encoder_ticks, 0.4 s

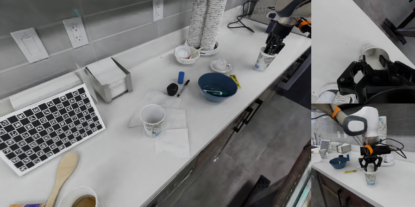R joints -21 19 -17 -112 7 131 -84, 484 -373 95, -1 0 -100, -67 74 0, 50. Camera 267 607 556, 52 -44 -73, -64 -77 1
1804,2268,1854,774,2129,3533,1098,50

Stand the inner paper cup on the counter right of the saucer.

1801,2261,1859,767,2130,3535,1096,50
